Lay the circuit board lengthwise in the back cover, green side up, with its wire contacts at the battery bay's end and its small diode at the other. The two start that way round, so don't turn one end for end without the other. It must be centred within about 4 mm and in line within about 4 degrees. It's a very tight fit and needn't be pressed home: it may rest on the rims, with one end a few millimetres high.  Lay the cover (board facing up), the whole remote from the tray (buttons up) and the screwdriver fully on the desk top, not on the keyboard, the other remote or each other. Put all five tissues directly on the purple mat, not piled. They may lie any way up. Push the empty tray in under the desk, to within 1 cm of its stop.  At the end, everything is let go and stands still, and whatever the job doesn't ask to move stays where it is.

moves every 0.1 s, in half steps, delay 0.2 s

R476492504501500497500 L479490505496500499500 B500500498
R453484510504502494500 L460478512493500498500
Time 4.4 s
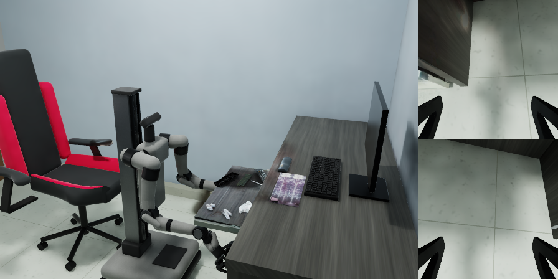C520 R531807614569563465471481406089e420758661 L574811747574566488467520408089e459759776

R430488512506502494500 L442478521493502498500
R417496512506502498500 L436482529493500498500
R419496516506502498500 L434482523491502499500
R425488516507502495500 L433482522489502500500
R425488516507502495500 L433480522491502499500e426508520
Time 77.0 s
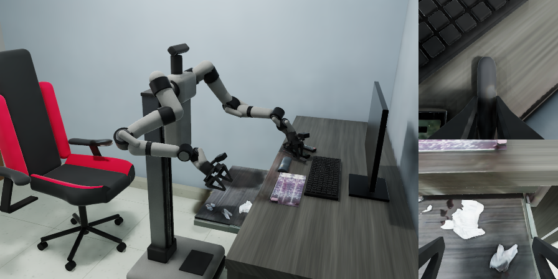C520 R521690609578554468462500407089e403645638 L617692688529580448413499450018e531637756

L510506503
L506500500
hold
hold
hold
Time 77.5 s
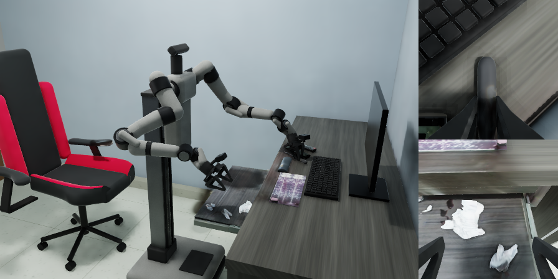C520 R521690609578554468462500407089e403645638 L618694688528580448413499451018e531637755

L503500501499502498516
L503500501500500500516
L503498501500500500514
hold
L503496501
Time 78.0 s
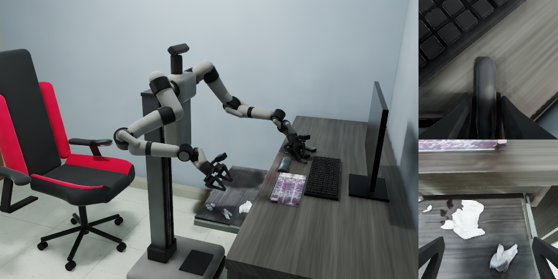C520 R521690609578554468462500407089e404645637 L618694688528580448413499452032e531637756

L503496501
L502496499
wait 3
R506496481501492504500 L495474508
R511492460501486508500 L487452517
R517484436500482513500e527500480 L462456514497498499500
R523484434502478512500e533498473 L437478504495496498500
R519482440501484508500 L434504501
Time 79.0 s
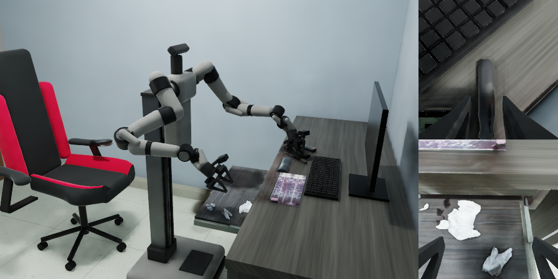C520 R522689605578558474469499405089e405644635 L617686689530579446412500452032e530637759

R515484443500486511500 L432522495496496501500
R516488445500482513500 L433520486495496498500
R520482433500480511500 L423520477491496499500
R515484458500488506500 L447520490
R512486462498488507500e525480474 L447520490496498501500
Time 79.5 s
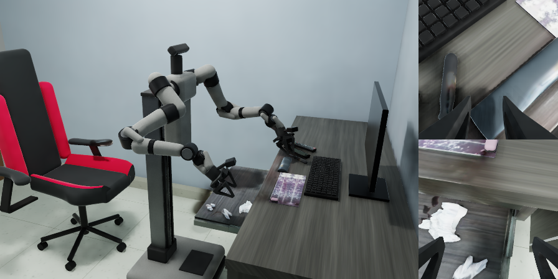C520 R527687590575565488485500401089e413639626 L603684686534574442413501450032e521647766

R511490455502484510500e531470467 L441512483494496496500
R513488438500484513500 L423516475492496496500
R513482461498488507500 L444522486
R512486474499490504500 L446518481496498501500
R510494475502490506500 L444510480494496496500
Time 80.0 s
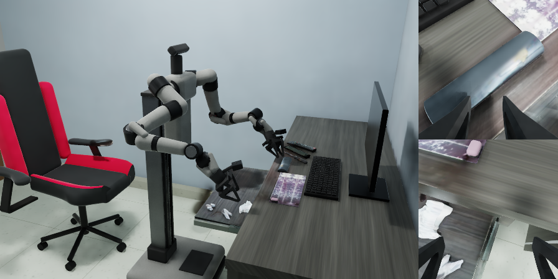C520 R530684578570571497497499400089e420631617 L589687682538570439415501448032e510656767

R507496466500490506500 L425514470492498495500
R513482476496492501500 L444520482
R505490492 L456518478493498498500
R500500500 L457514469491494493500
R499504503 L434522454490496495500
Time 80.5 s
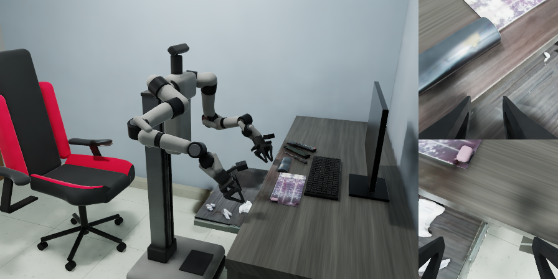C520 R532682572568573502504499400089e425624612 L576690677541566436416500446032e500662767

R497504503 L451522471494498500500
L471520472492496496500
L475524460491496493500
L452540445490498495500
L464534466
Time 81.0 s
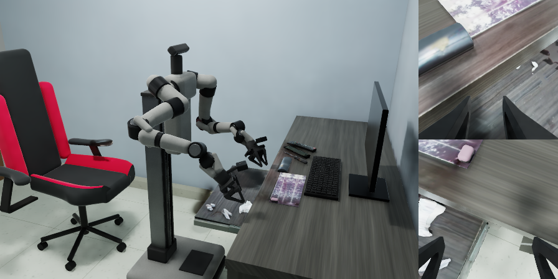C520 R532683573568573503505499400089e425624612 L567694667547556432417502444032e491666764

L479528467495496498500
L484530455492494495500
L472540440490496495500
L475530460493498498500
L483524466492496496500
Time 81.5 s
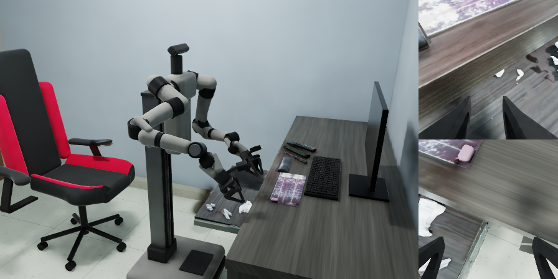C520 R532683573568573503505499400089e425624612 L561702657551550430419501442032e486668758

L486524461492496495500
L478530457492496496500
L479524465495498498500e474504463
L485514476e476504468
L488510479496498501500
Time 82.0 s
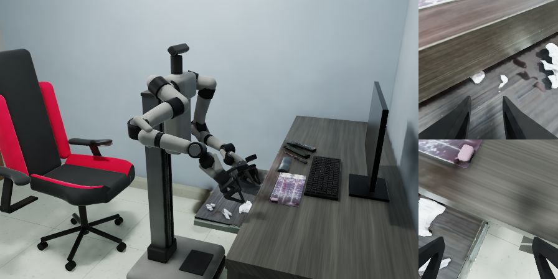C520 R532683573568573503505499400089e425624612 L557709648554544428420501440032e483669750

L492512484496498499500
L493514486
L492514490498498501500
Re500500500 L496506495e500498494
L496506495
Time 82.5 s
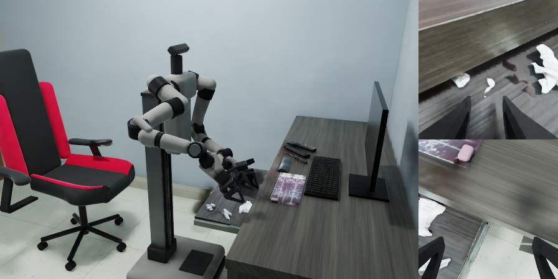C520 R532683573568573503505499400089e425624612 L555712642554541427420500440032e480670745

L495508491499498498500
Re502498499 L495506493e502498495
L495504493
L498502494498498501500
L496500495
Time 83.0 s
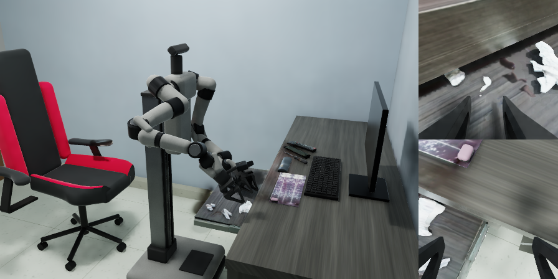C520 R532683573568573503505499400089e425624612 L554714641556540427420500439032e480670743

L497498497
hold
hold
hold
hold
hold
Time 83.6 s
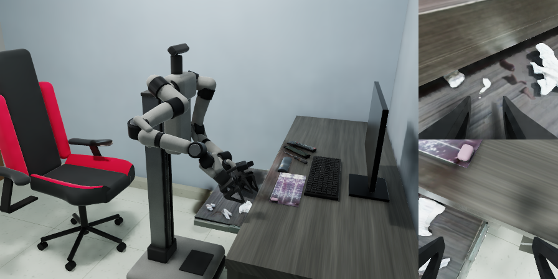C520 R532683573568573503505499400089e425624612 L555714640556539427421500439032e480670743

hold
hold
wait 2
L511506490500508500496
L522514479500518500500
L531512469499518498500
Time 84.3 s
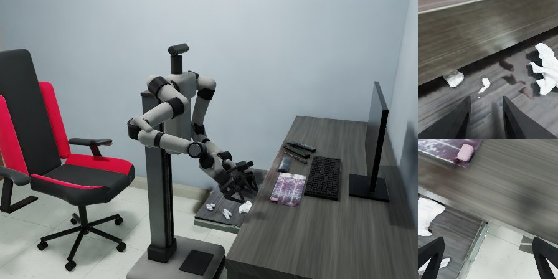C520 R532683573568573503505499400089e425624612 L554714640555540427420499439031e481669742

L539506473499510496500
L525502470499510498500
L521502475501508497500
L519500487
L513500489
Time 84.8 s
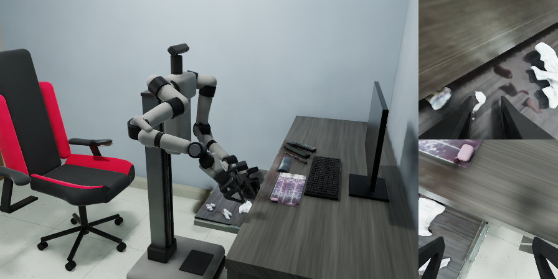C520 R532683572568573503505499400089e425624612 L559719633547539421414499449028e489667737

L511502490
L512504491
L512502491
L509502497
L508504499
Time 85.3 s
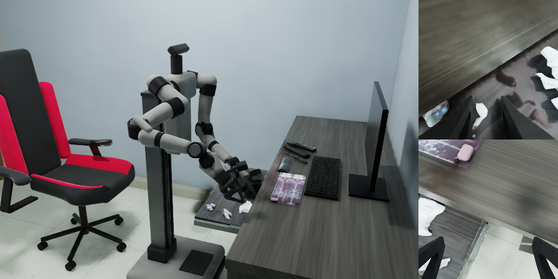C520 R532683572568573503505499400089e425624612 L561720630547539421414500449028e492665733

L507506502
L504508501
L504504501
L503502503
L504502505
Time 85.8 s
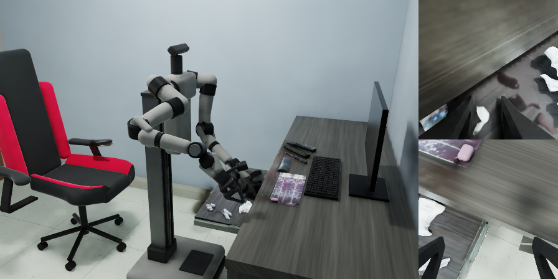C520 R532683573568573503505499400089e425624612 L562721629547538420414500449028e493665731

L503502503
L503502503
L503500503
L501502504
hold
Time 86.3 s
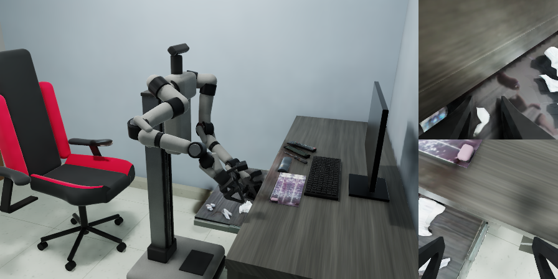C520 R532683573568573503505499400089e425624612 L562721629546538420413500450028e493665731

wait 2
L503500501500500500479
L501500502500500500479
L498500501501500502490
L496500499501502502494
L496502499501502502495
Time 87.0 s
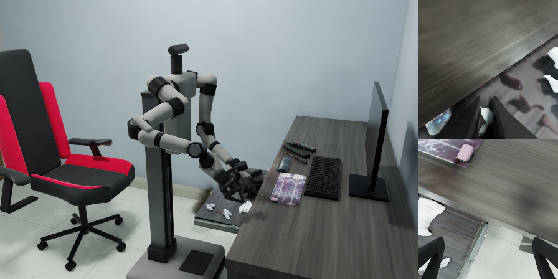C520 R532683573568573503505499400089e425624612 L563721629547538420414500450013e493665731

L496502499500502500495
L487492505505506502490
L477486508510512505490
L473474514515518505490
L472464517519524506490
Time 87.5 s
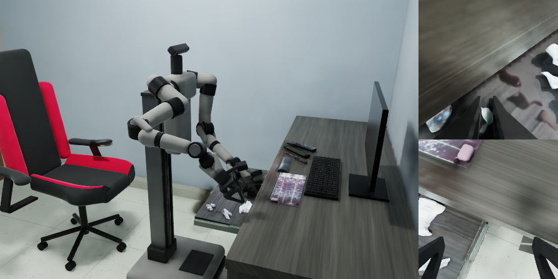C520 R532683573568573503505499400089e425624612 L562721630544542420412501452012e494665733

L486424514517522505490
L503390509514516503490
L509372501509514501490
L504376501507516502490
L504404505507512502490
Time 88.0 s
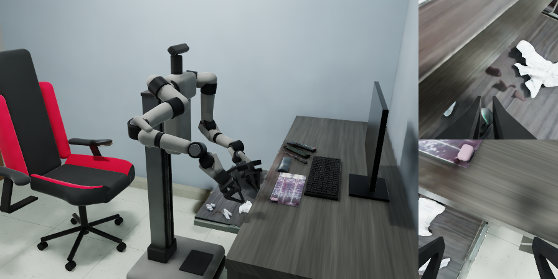C520 R532683573568573503505499400089e425624612 L557706635528557423406502467011e498664744

L503422501506510500490
L497454497503506501490
L493480494
L494494496
L494496496
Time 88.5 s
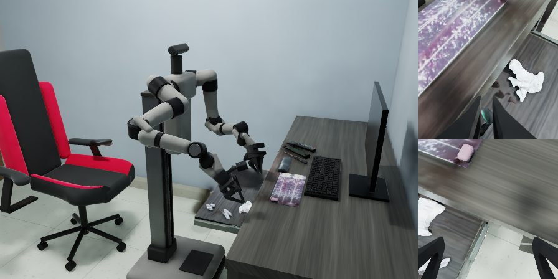C520 R532683573568573503505499400089e425624612 L559688636522561424403503474011e506660745

L494496496
L494494496
L495496498
L497496497
L499496496
L499496498
hold
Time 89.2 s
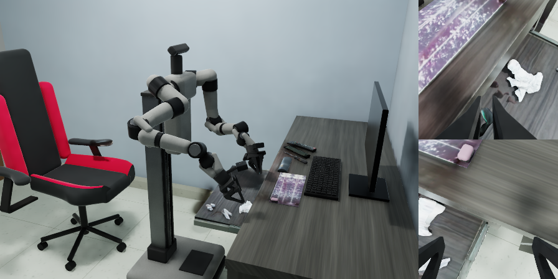C520 R532683573568573503505499400089e425624612 L558688635521561424403502474011e507659745

hold
L499496498
L499496498
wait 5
L526496497503506501490
L551496494507510502490
L578494497511508500490
L583486495510510498490
L576488491509512501490
L576488491509510501490
L569490492508508499490
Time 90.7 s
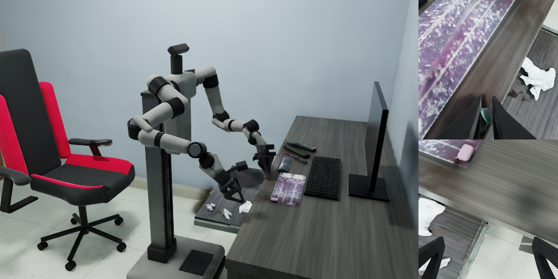C520 R532683572568573503505499400089e425624612 L569688634512567427401500484011e517652741

L559490493506508498490
L549492495506506498490
L538494499506504498490
L525502497
L519510499502500499504
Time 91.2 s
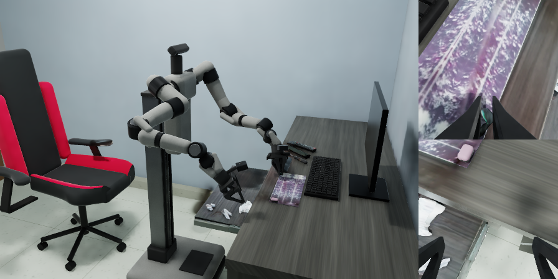C520 R532683572568573503505499400089e425624612 L583688633505572431400499491011e526641734

L514516503
L512514504502500499490
L515508501
L515508501499502498504
L513510502
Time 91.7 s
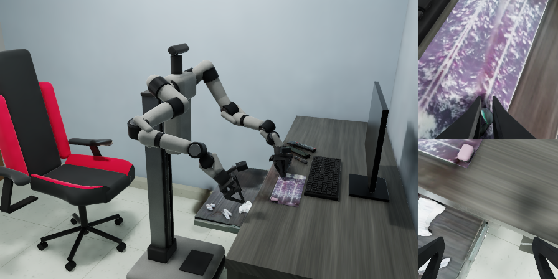C520 R532683572568573503505499400089e425624612 L585691632504573432400499493011e527638731

L511506502501500497490
L507502502
L506496500501500497504
L507498502
L508498504
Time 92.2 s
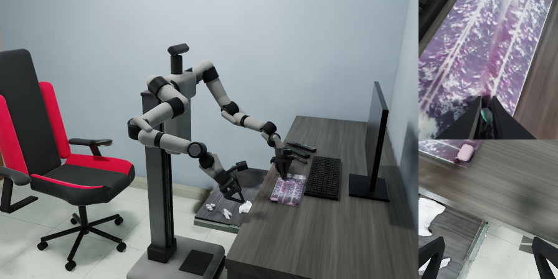C520 R532683572568573503505499400089e425624612 L586693632504573432400499494011e527638730

L506500504500498500490
L505498502
L505500502500500500504
L503500501
L500498500500500500490
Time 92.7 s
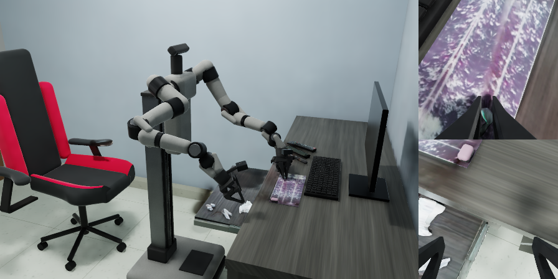C520 R532683572568573503505499400089e425624612 L587693632504573432400499493011e527637730

L500496500
L500498500500500500504
L500496500500500500516
L500498500500500500516
L500498500500500500511
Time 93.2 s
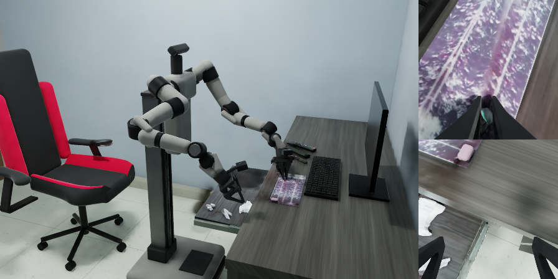C520 R532683572568573503505499400089e425624612 L587693632504573432400499493014e527637730

hold
hold
hold
R488506515501502504491 L498476511
R475516530502504510491 L498452524
R464528547503506514495 L499450545500496500500
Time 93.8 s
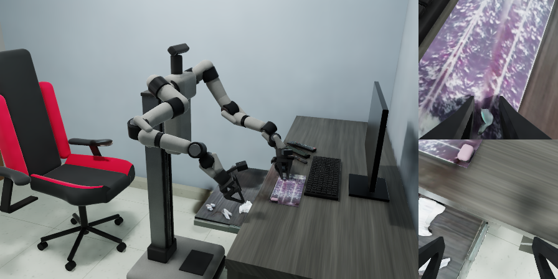C520 R531683573567574502504499400085e424625612 L587691633505573431400500493025e528638732

R458534554504506516500 L499462560503494501500
R460530549502506512500 L497472563503492501500
R461526546500506513500 L495496568503488503500
R458528547501506515500 L497510573503484501500
R459528551503506514500 L503518584503482503500
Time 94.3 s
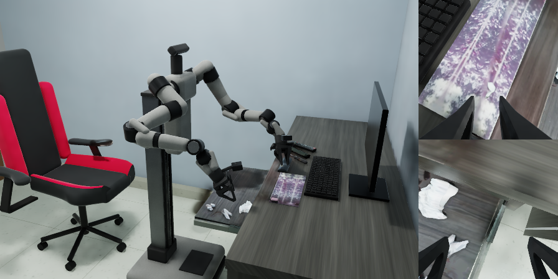C520 R524688583559580500501500400080e420629616 L587679643508572431401500490025e528640743

R473518531503504508500 L504516558503488503500
R474518533502504510500 L503512554503488501500
R468518540500506513500 L499504562500484500500
R462524554501506515500e482530528 L502508580503480501500
R471520532501504508500e487524524 L502518559503486503500
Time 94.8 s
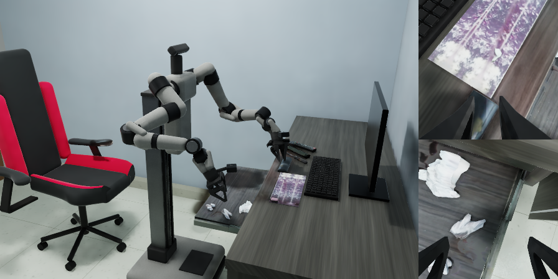C520 R516694593551586498497500400080e416633620 L587680657515572432402500479025e525645754

R475518530501504508500 L498514552501488502500
R468522540500504511500 L499506562500486500500
R460526555503504514500 L502508582503482501500
R470522541504504511500 L497514556503488503500
R474518533502504510500 L495512551501488504500
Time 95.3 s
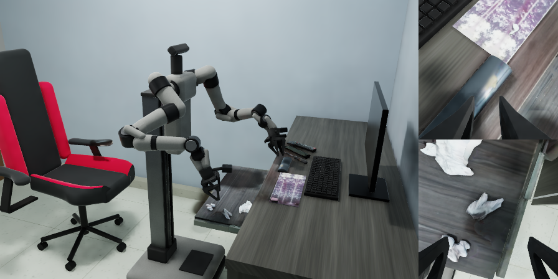C520 R508698602542590496493499400080e413638625 L589680673524572435406500466025e519649764

R470518539502504510500 L497506563501484502500
R465522551502504512500 L502510582503480501500
R474518533503504509500 L496516553503488503500
R482514526502502506500 L495514549501490504500
R481512524500502506500 L497506563501486502500
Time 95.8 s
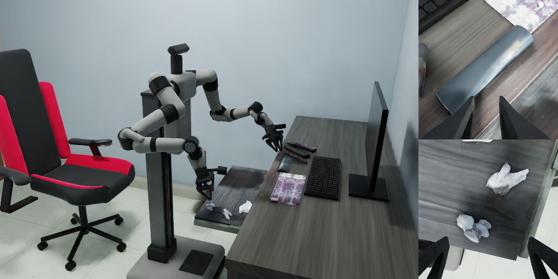C520 R501704612534594496490499401080e410642630 L589681689531573439411500455025e512653772

R478514532501504508500 L502508582502480499500
R484510521502502506500 L493514550503488503500
R493504511 L489514547501490504500
R497500503 L497506561501486502500
R498500505 L501508578501482502500
